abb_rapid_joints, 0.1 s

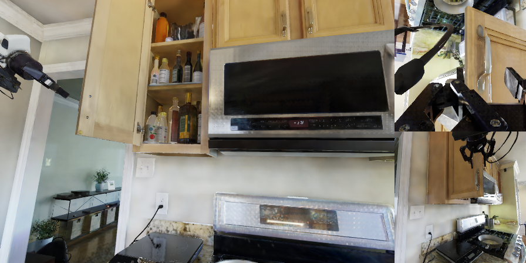R joints -41 -35 70 -79 -24 75 75, 363 276 656, 48 -69 -54, 82 58 -1, 56. Camera 5 -423 421, 89 43 18, 43 -90 4
MoveAbsJ [-40.7,-35.1,70.5,-79.0,-23.6,75.3,74.6], vmax, fine, tool0;
g_MoveTo 55.5;

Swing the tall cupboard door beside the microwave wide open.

MoveAbsJ [-26.2,-37.2,59.3,-81.3,-24.1,75.5,69.2], vmax, fine, tool0;
g_MoveTo 87.7;
